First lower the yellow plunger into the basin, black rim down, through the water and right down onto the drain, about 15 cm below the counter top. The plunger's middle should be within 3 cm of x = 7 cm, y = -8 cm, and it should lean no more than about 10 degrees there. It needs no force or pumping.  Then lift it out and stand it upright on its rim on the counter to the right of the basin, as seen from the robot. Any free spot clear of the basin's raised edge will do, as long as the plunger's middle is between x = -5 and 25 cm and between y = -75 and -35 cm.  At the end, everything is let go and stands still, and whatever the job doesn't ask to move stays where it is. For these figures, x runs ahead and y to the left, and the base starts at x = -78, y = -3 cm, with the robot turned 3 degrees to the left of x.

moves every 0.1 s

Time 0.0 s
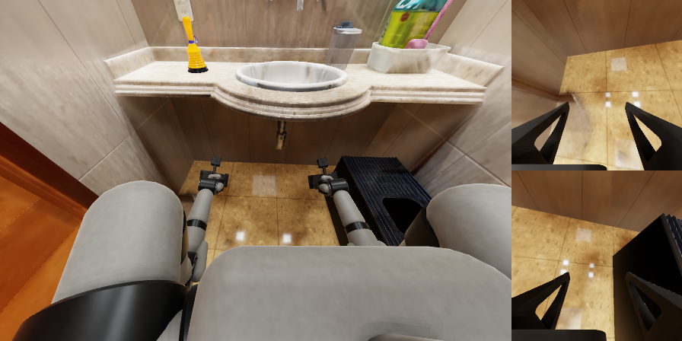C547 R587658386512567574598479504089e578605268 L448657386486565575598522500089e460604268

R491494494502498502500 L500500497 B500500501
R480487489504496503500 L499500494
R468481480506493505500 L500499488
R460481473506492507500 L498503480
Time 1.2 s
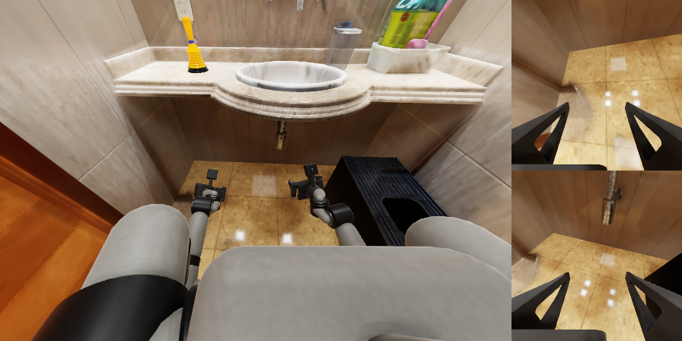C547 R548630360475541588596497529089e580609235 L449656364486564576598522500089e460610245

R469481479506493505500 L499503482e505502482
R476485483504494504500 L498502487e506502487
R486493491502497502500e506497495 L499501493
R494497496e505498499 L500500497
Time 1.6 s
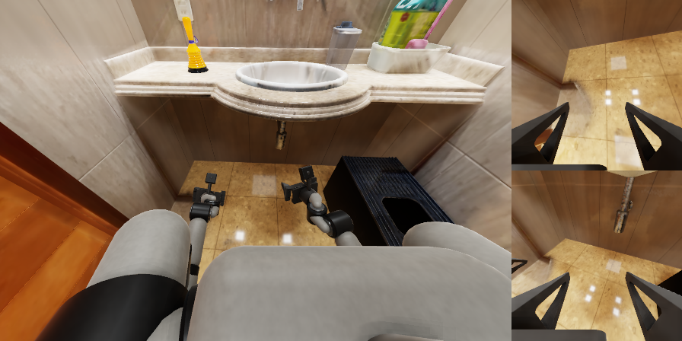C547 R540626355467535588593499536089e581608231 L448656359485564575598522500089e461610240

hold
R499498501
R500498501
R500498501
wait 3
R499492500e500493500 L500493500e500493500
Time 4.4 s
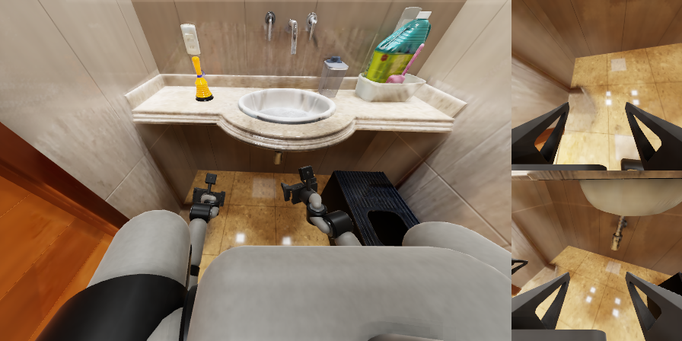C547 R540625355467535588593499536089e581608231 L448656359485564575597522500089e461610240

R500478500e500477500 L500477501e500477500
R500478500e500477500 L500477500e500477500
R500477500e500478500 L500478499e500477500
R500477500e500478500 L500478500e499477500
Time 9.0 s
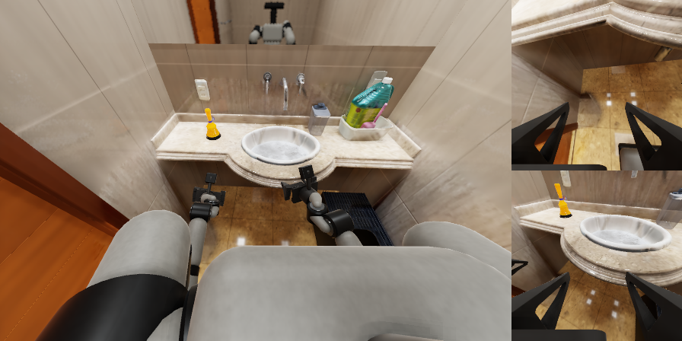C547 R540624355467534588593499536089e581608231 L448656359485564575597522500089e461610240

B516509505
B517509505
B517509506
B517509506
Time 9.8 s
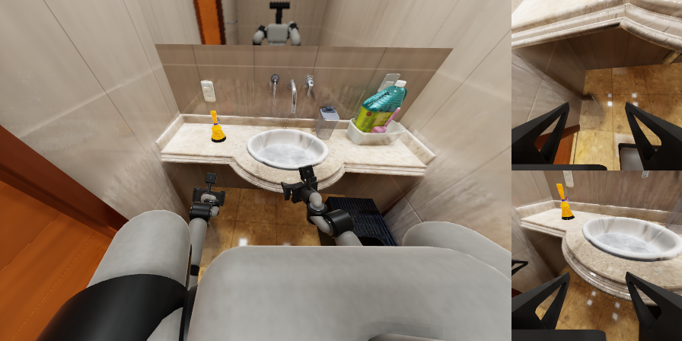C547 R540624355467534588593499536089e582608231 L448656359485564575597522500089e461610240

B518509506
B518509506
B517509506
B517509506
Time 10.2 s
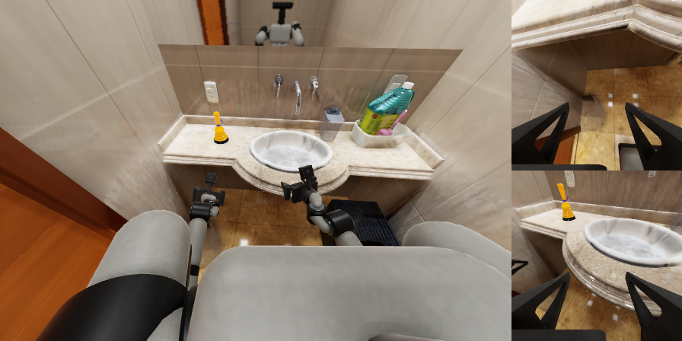C547 R540624355467534588593499536089e581608231 L448656359485564575597522500089e461610240

B517509505
B517509505
B517510506
B517510506
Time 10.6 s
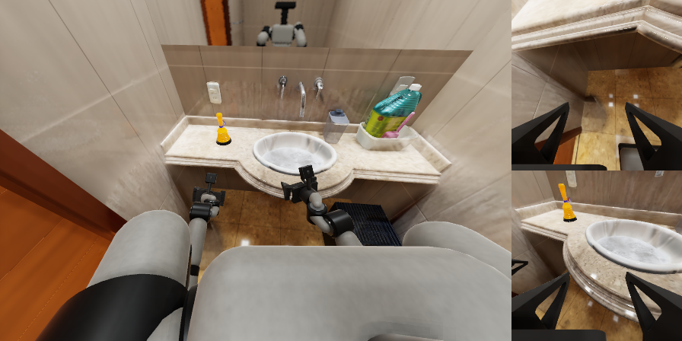C547 R540624355467534588593499536089e582608231 L448656359485564575597522500089e461610240

B517510506
B517509506
B517509505
B517509505
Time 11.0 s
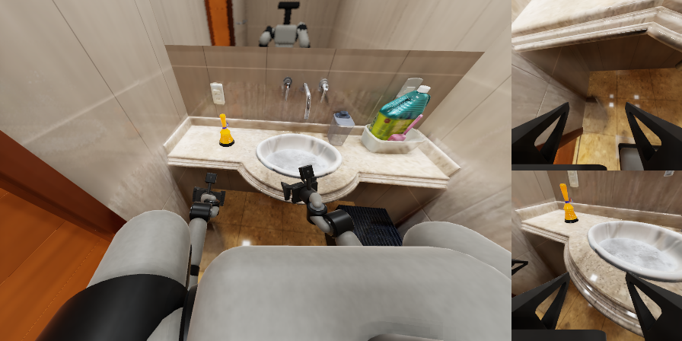C547 R540624355467534588593499536089e581608231 L448656359485564575597522500089e461610240

B517509505
B518509506
B518509506
B518509506
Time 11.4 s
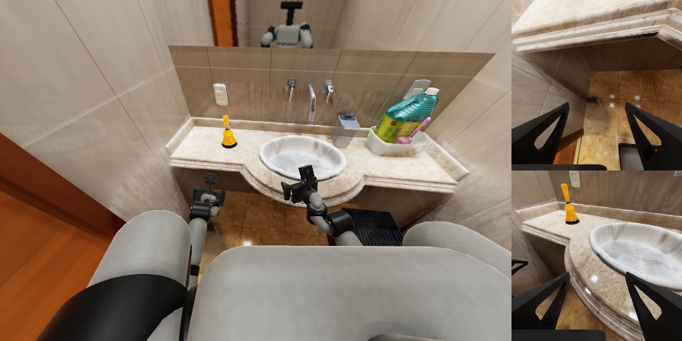C547 R540624355467534588593499536089e582608231 L448656359485564575597522500089e461610240

B517509506
B517509505
B517509505
B517509506
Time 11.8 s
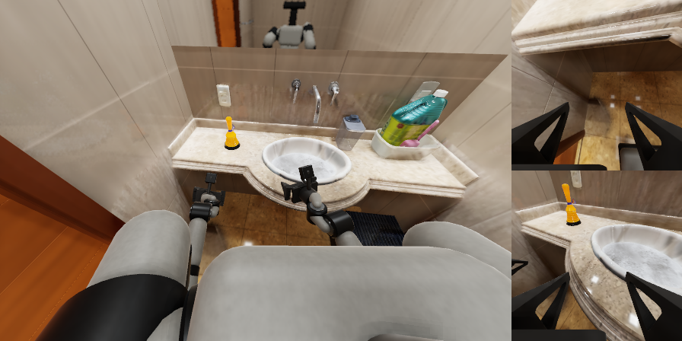C547 R540624355467534588593499536089e581608231 L448656359485564575597522500089e461610240

B517509506
B517509506
B517509506
B517509505
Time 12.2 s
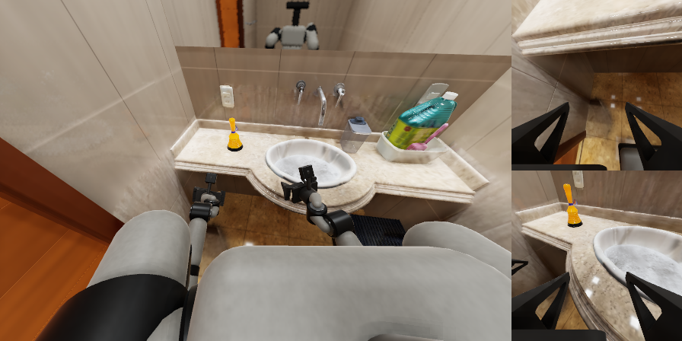C547 R540624355467534588593499536089e581608231 L448656359485564575598522500089e461610240

B517509505
B518509506
B518509506
B518509506
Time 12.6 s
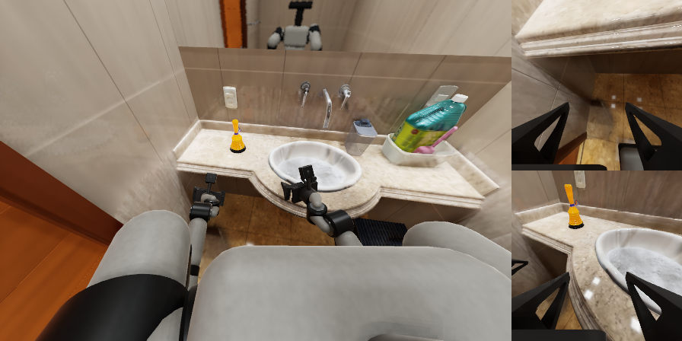C547 R540624355467534588593499536089e582608231 L448656359485564575598522500089e461610240

B517509506
B517509505
B517509505
B517509506
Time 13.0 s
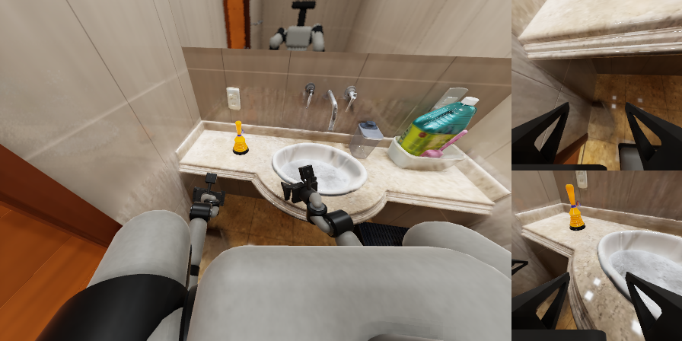C547 R540624355467534588593499536089e581608231 L448656359485564575598522500089e461610240

B517509506
B517509506
B517509506
B517509505
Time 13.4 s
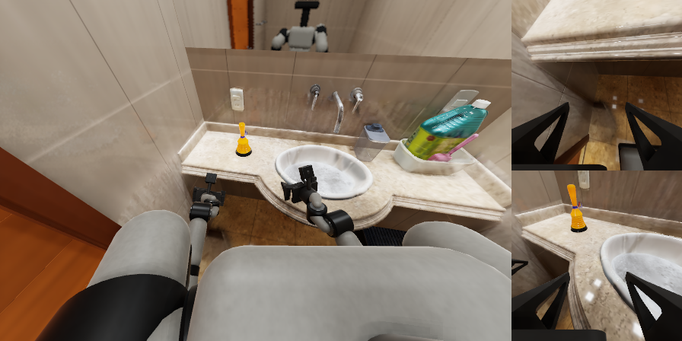C547 R540624355467534588593499536089e581608231 L448656359485564575598522500089e461610240

B518509505
B518509505
B518509506
B517509506
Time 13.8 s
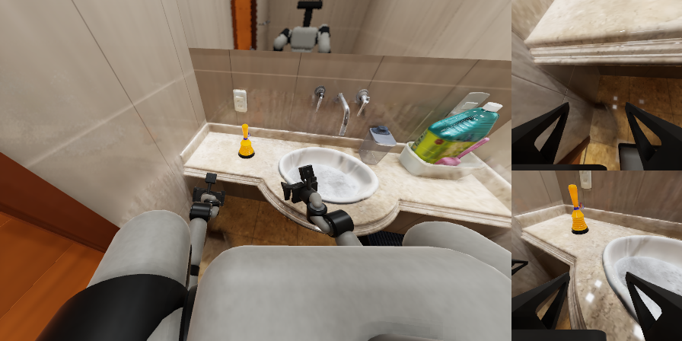C547 R540624355467534588593499536089e582608231 L448656359485564575598522500089e461610240

B517509506
B517509506
B517509506
B517509505
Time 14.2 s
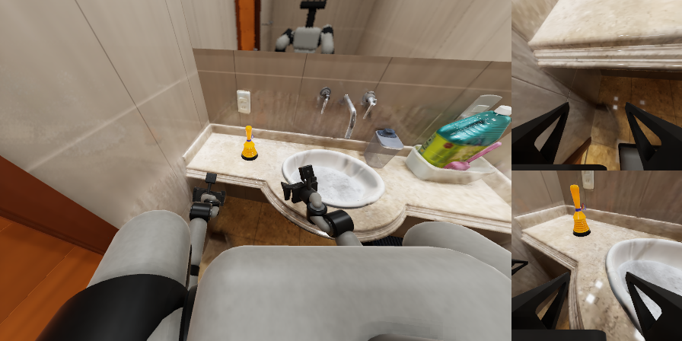C547 R540624355467534588593499536089e582608231 L448656359485564575598522500089e461610240

B513507504
B509505502
B505502501
hold
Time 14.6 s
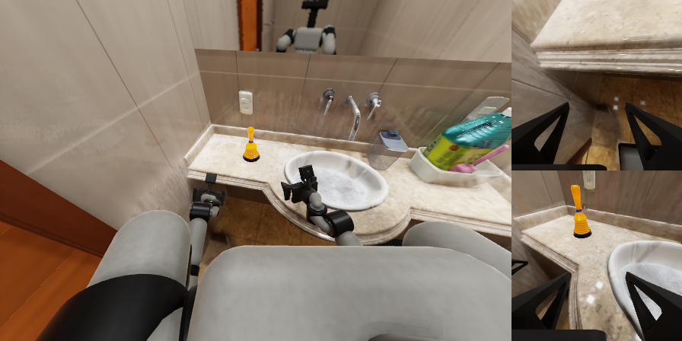C547 R540624355467534588593499536089e581608231 L448656359485564575598522500089e461610240

hold
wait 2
R494494508499499500500
R488488515497499499500
R480478527497499499500
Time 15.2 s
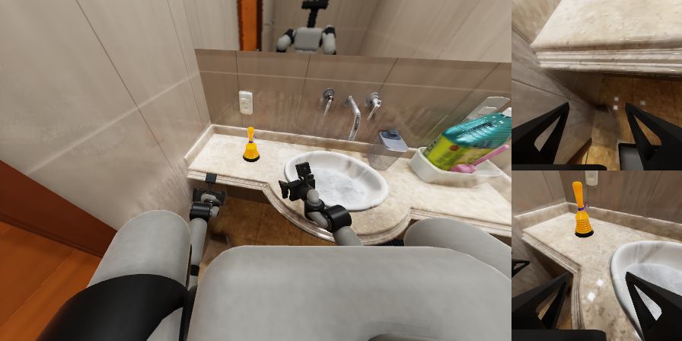C547 R536623357466538586593499537089e581609237 L448656359485564575598522500089e461610240

R477472534497499499500
R473469539496498498500
R471466542496498498500
R469464543496498498500
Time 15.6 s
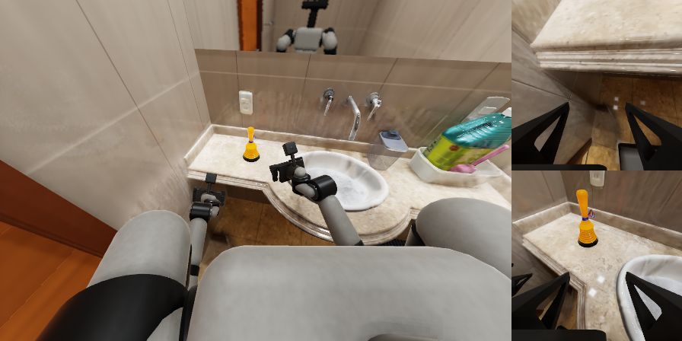C547 R526614371466546582592499539089e574608257 L448656359485564575598522500089e461610240

R468464542496498499500
R466464541496498499500
R466465541496498499500
R465468543496497499500e463471552
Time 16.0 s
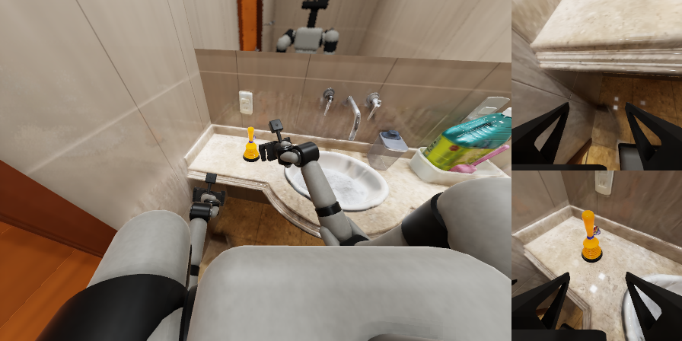C547 R515604387466554577591499541089e563601279 L448656359485564575598522500089e461610240

R465471544496497499500e462466549
R467480540497498500500
R473486537498499500500
R480494528
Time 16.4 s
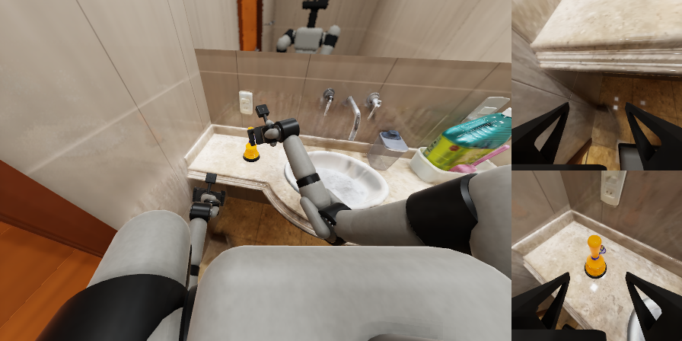C547 R504600401467558574591499542089e552591293 L448656359485564575598522500089e461610240

R485499521
R491497512
R495496505
R497495501
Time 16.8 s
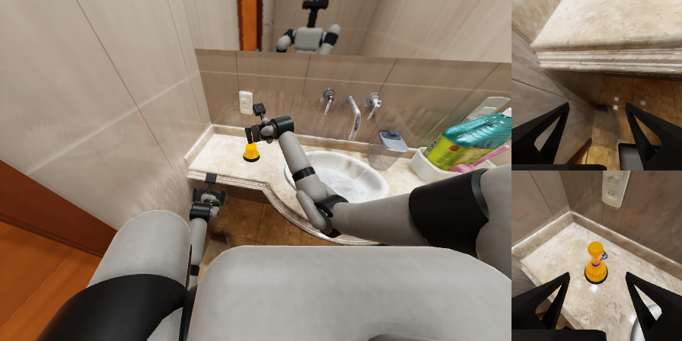C547 R502601405466558574591499542089e550587296 L448656359485564575598522500089e461610240

R497495501
R497495501
R498495501
R498496501
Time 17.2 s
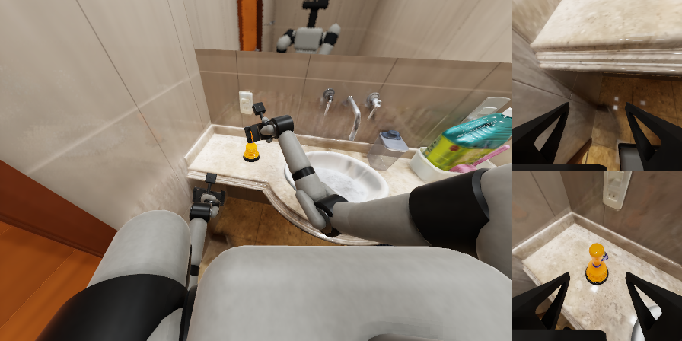C547 R501600405466558574590499543089e550587296 L448656359485564575598522500089e461610240

R499498501
hold
hold
hold
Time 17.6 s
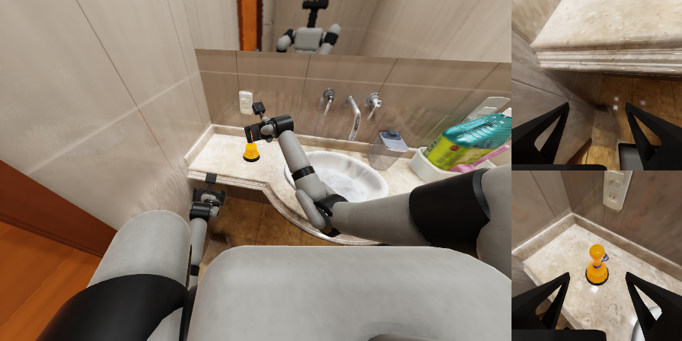C547 R501600405465558574590499543089e549586297 L448656359485564575598522500089e461610240

R497506508499499500475
R493512516499499500475
R489516523500500500487
R484516526
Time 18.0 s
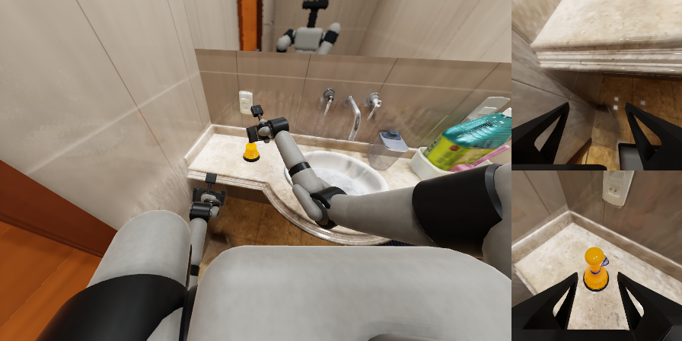C547 R499607413466558574590499543063e547582300 L448656359485564575598522500089e461610240

R484513523
R486509519
R489503514
R491501510
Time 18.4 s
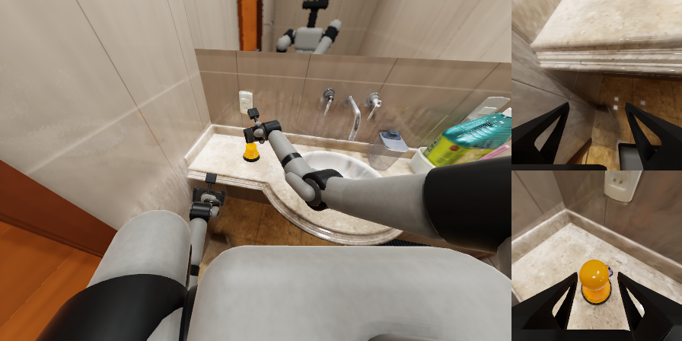C547 R495612420465558574590500543063e542572305 L448656359485564575598522500089e461610240

R494498505
R497497501
R499497500
R500498500
R499498500
R499497500
R500498500
R500498500
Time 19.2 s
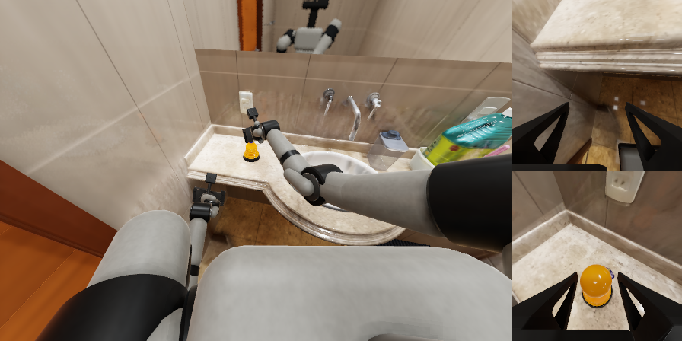C547 R494613420465558574590500543063e541570306 L448656359485564575598522500089e461610240

hold
hold
hold
R500498500500500500460
R500498500500500500460
